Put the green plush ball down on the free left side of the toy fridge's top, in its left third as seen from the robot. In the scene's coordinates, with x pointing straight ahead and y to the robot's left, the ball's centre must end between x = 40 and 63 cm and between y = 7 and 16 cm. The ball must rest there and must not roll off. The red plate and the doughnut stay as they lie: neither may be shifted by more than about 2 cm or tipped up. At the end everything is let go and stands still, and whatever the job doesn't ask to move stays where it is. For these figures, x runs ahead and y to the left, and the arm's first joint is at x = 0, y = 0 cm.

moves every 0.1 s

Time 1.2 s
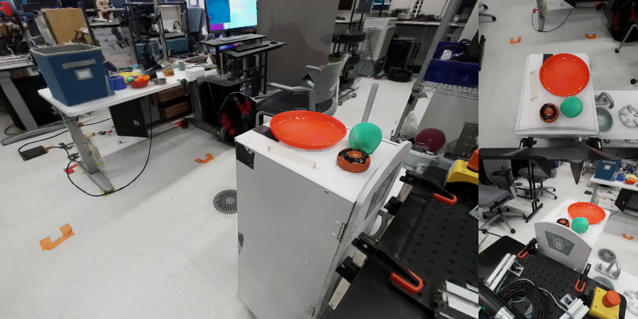C534 R572516332448567553573502568073

R496511505498505497500
R493522511497509494500
R489534517494515493500
R486544520492518492500
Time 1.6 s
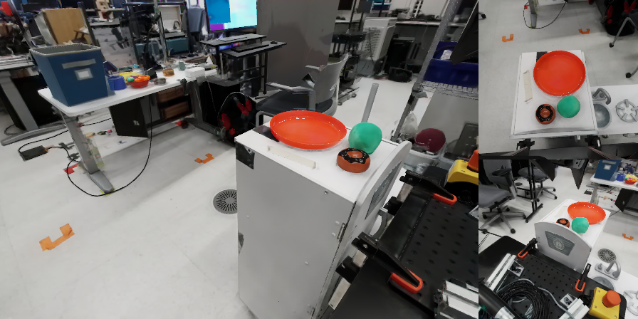C534 R570521335455571555578501563073

R489539517492516493500
R490537518494517495500
R488535520495519496500
R488531517495516497500
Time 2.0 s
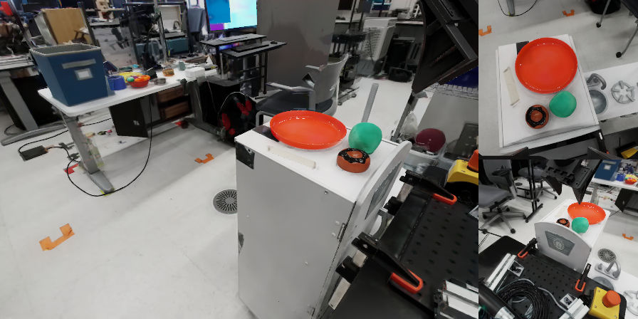C534 R567532340468577555587501549073

R489534517495516497500
R491532515496515498500
R492530514496514498500
R493527512497512498500
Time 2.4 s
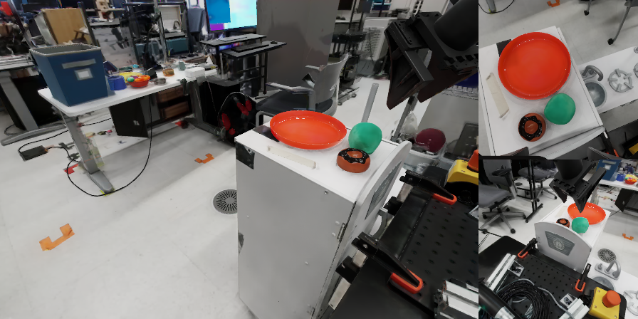C534 R565541345477580555593501537073

R494524510497511498500
R495520509498509499500
R496519508498508499500
R497518506498507498500
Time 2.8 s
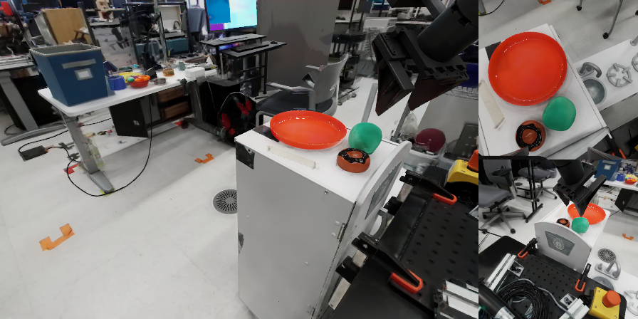C534 R564545347482581555595501530073

R498518506498506498500
R498518506498506498500
R499518506498505498500
R499517505498505498500
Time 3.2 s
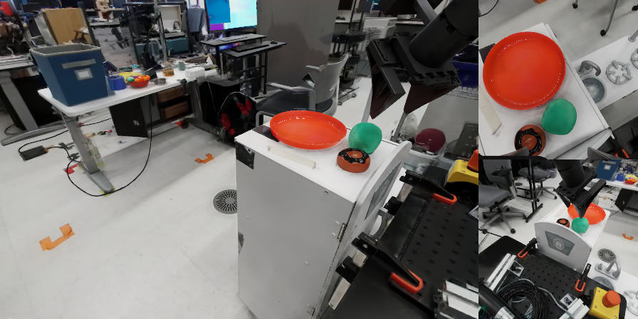C534 R563547348484582555596501526073

R500514504498504498500
R500512503499503498500
R501511502499502498500
R501511502499502497500
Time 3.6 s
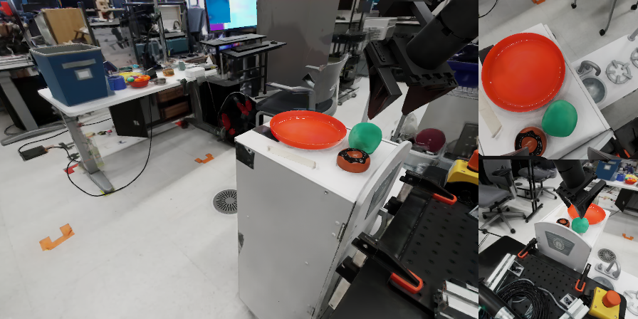C534 R563547349484582556597502525073

R502512501498502497500
R502511501498501498500
R502507500
R501502499
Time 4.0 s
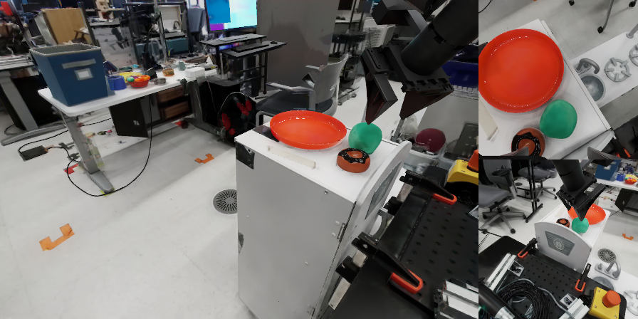C534 R563550349486583555597500524073

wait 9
R499515505496501499500
R497529511493502498500
R496529511493502498500
R495530516492503499500
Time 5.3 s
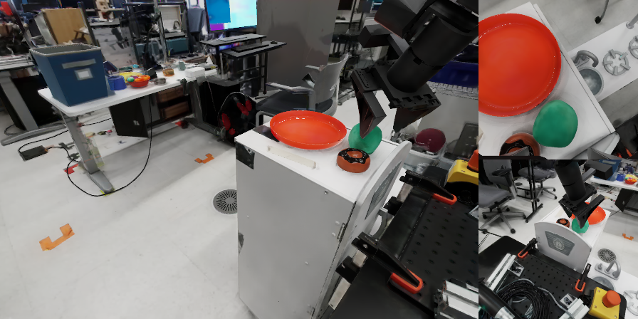C534 R563559351492587549597497522073

R492526519493502501500
R490520520494502503500
R493518514494501502500
R495510508496500502500
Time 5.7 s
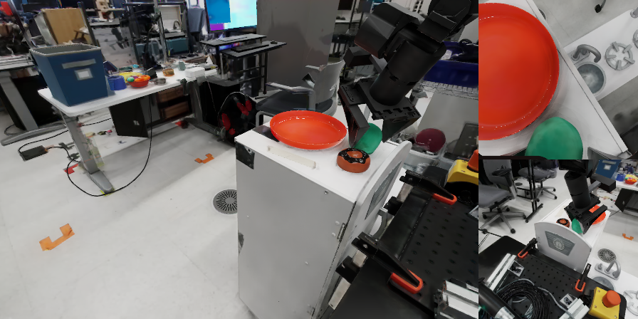C534 R562567356494589544598497520073

R493503505498499503500
R495499503499499503500
R495498503
R496498503499499502460
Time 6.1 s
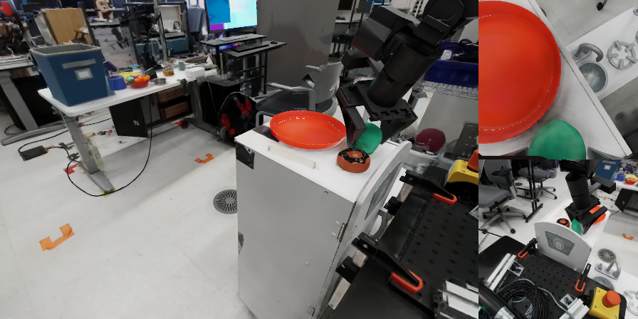C534 R562568356493590544598498520066

R496498503499499502460
R496498504499499502460
R497498503499500501460
R499499501500500501460
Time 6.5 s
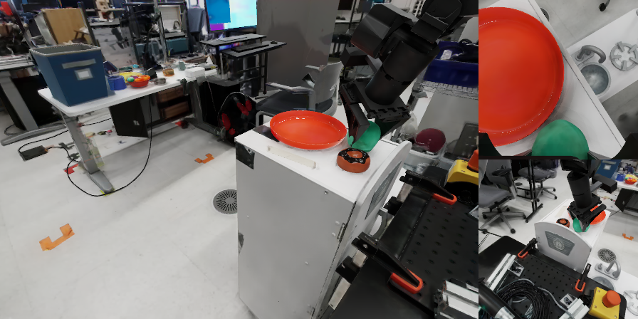C534 R561567358491590544598500520051

R501500499499500500460
R503491497502500500490
R504482497504500500490
R499467495509500501490
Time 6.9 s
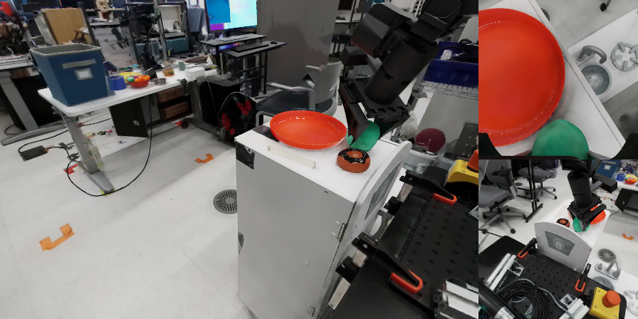C534 R560567358491589544598500520051

R493453492513500502490
R495456494512501502490
R497468493509500501490
R501484494505501499490
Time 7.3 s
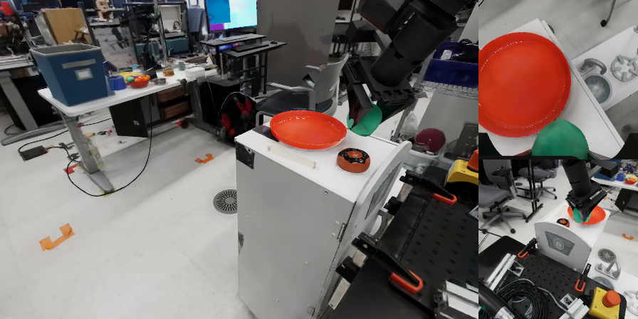C534 R558557357487585551598502521051

R505492496503502498490
R505493496503502498490
R505493495503502499490
R504493495
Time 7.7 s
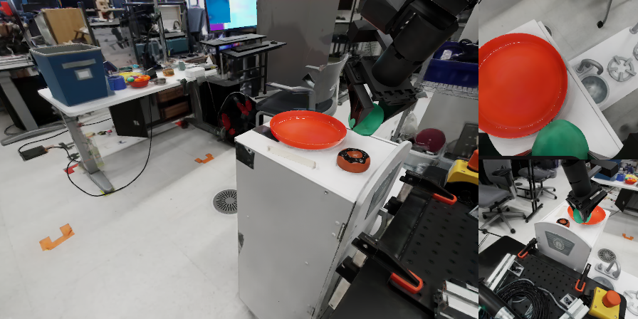C534 R559557357489585552598500520051

R502493495
R500493498
R500497499
hold
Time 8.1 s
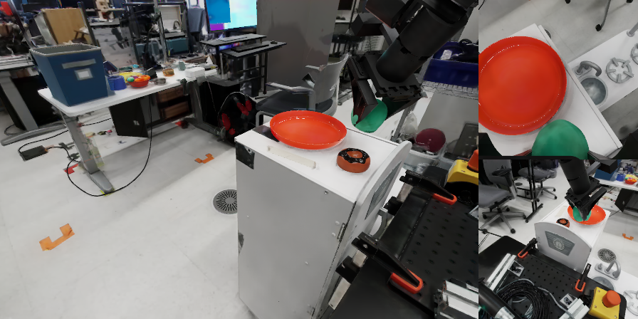C534 R559555357489583554598500519051

R501503499
R500502499
hold
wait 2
R487500495
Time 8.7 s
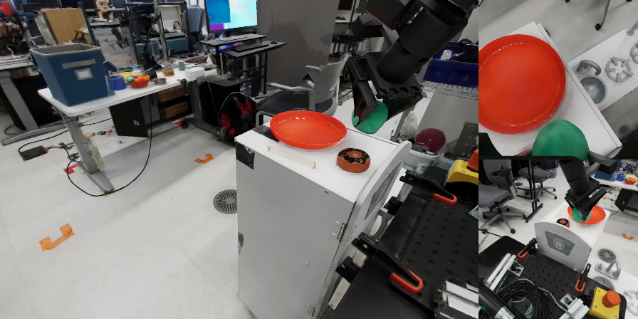C534 R559555356489584554598500519051

R475499489501499500490
R464499483502499500490
R457500482
R464505486501502499490
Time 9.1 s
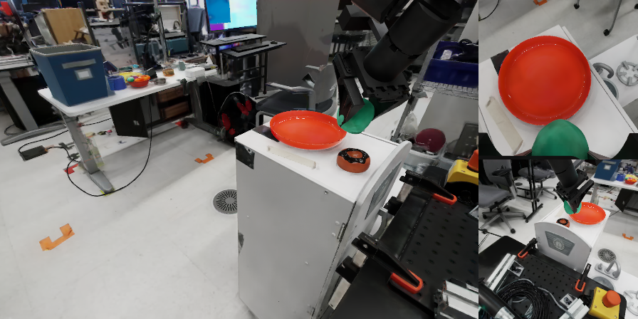C534 R547552350484581557597503523051

R469513487500503497490
R472517486500504496490
R474517487500504496490
R474521487499503496490
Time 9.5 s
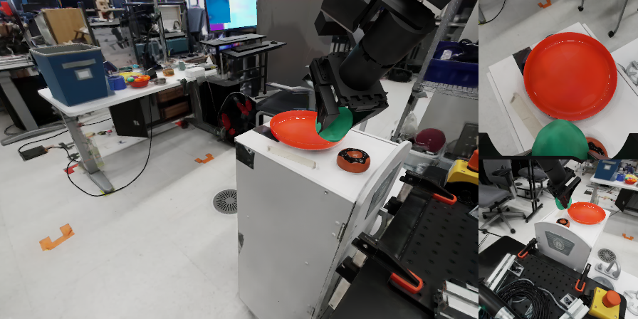C534 R536554345485580558597502522051

R478524489498503496490
R482526493498503496490
R487526494498503496490
R493525496497502496490
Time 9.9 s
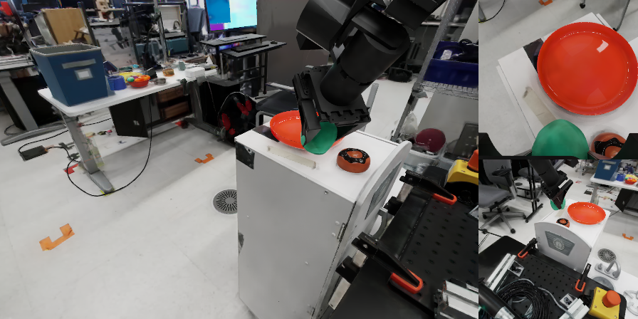C534 R530558342486580558598502521051

R496524499496502496490
R498523501496501496490
R498522501496501496490
R499522500495500497490
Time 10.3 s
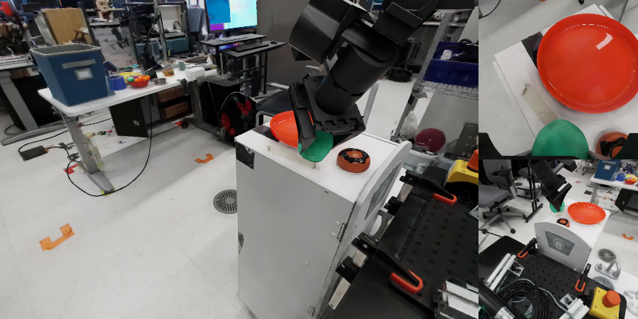C534 R529562341488581557598501520051

R498520500495500497490
R499520500495500497490
R498520500494500497490
R499519500494500498490
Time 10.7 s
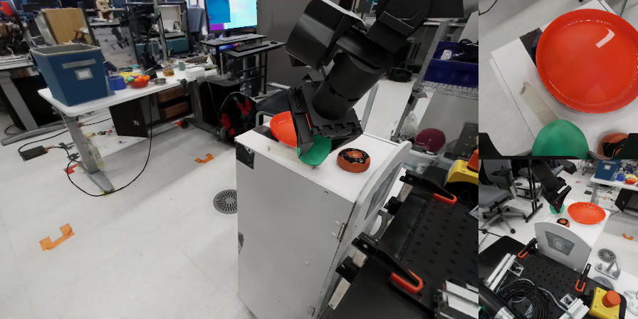C534 R528564341488582556598500520051

R499518500495500498490
R500516500495500498524
R500515500496500498524
R500515500496500498523
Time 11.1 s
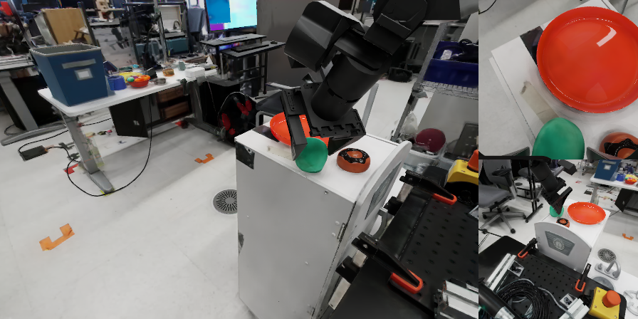C534 R528564341488582556598501520073

R500515500496500498500
R501515501496500498500
R501513500496500498500
R500508499497500499500
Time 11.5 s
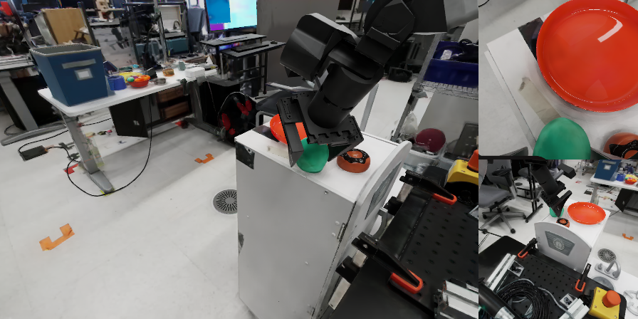C534 R528568340489584553598499521074

hold
R500498501
R501498502
R502499502
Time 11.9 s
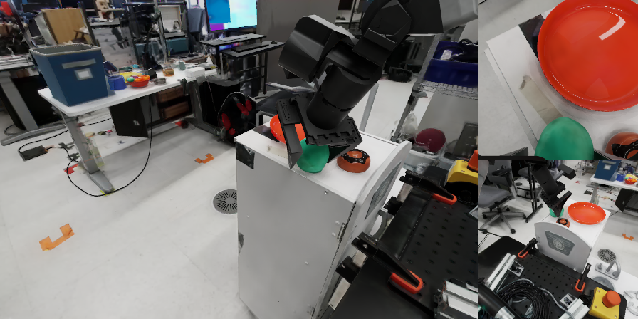C534 R528568340489585552598500521074

R502499501
hold
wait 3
R501485497504500500500
R502470493508500501500
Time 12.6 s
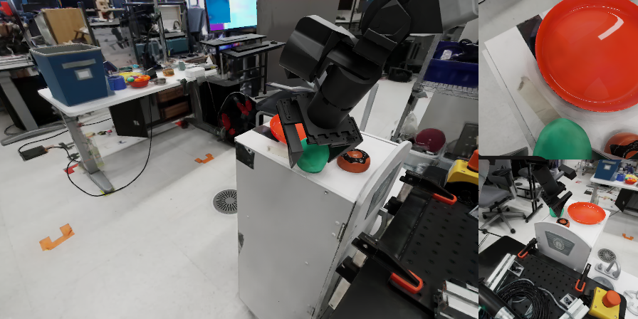C534 R528568341490585552598500520074

R505453479513500502500
R508436467518500504500
R505444470516499504500
R501461483511500504500
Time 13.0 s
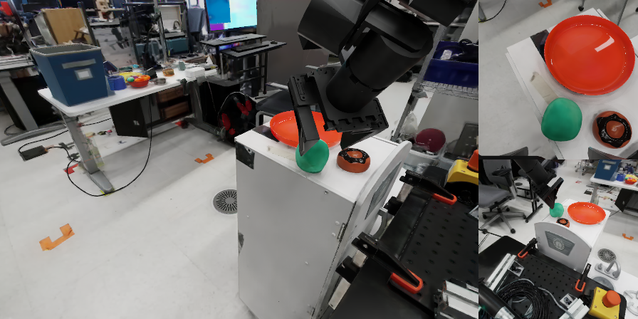C534 R528554332486578561597500522074

R504483498507502501500
R509498504504503499500
R509499504503502498500
R508500503503502498500
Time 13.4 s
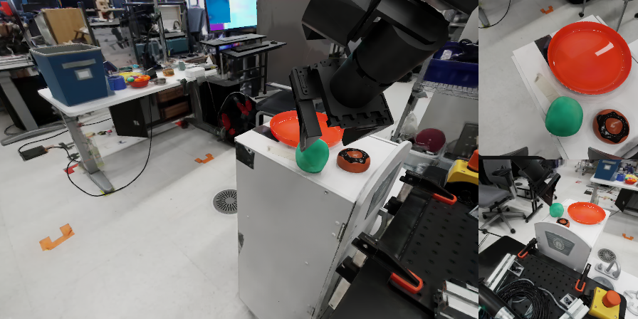C534 R529553331486576563598500522074

R505496503503501500500
R502495502
R500494501
R497491502501500503500
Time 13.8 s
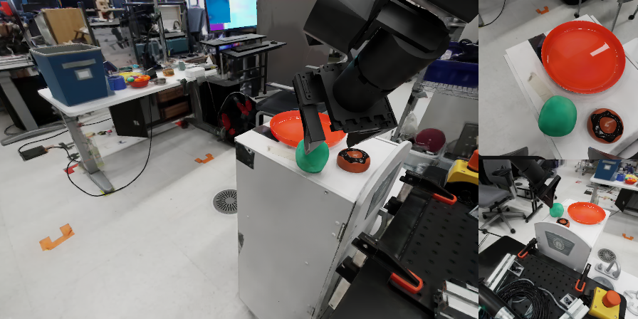C534 R531554331489576565598497521074

R496492501501500503500
R496494501
R496498501
R496499501
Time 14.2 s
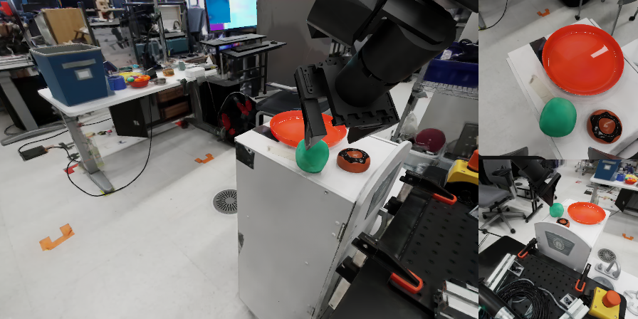C534 R531552332488575565598498521074

R497499501
R497499501
R497499500
R497500500
R498500500
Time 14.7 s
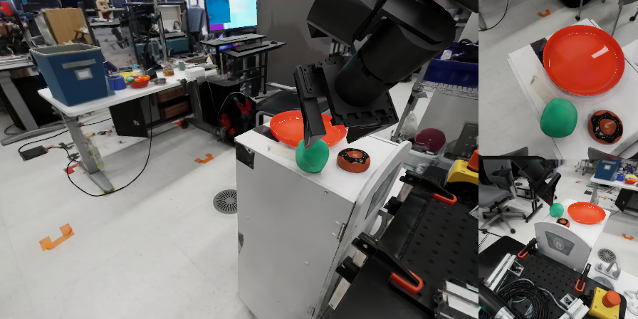C534 R530552332487575565598499521074

hold
hold
hold
hold
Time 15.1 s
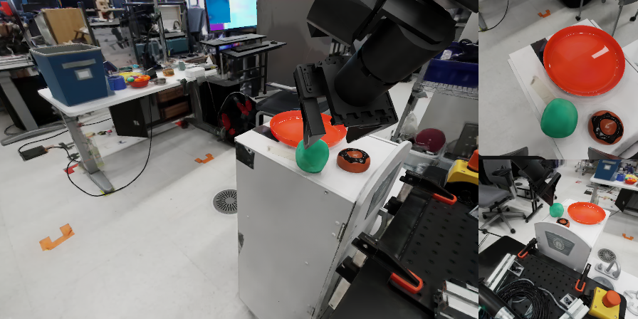C534 R530552332487575565598499521074

hold
hold
hold
hold
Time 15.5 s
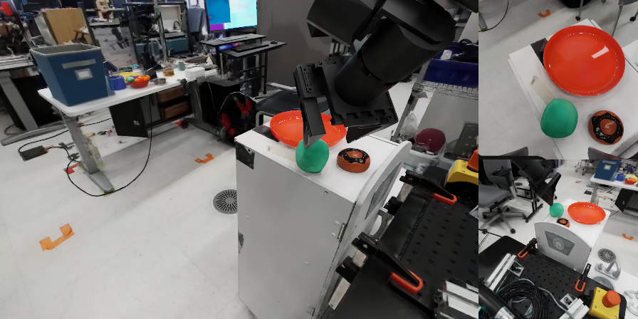C534 R530552332487575565598499521074

hold
hold
hold
hold
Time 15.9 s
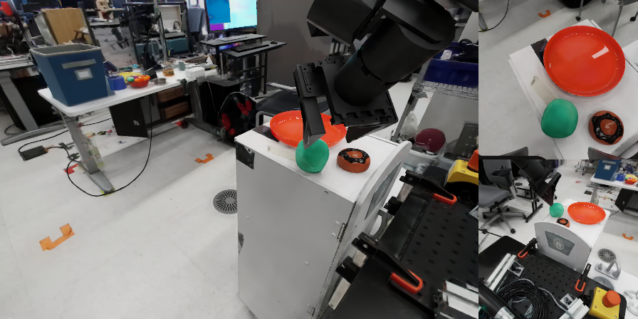C534 R530552332487575565598499521074

done
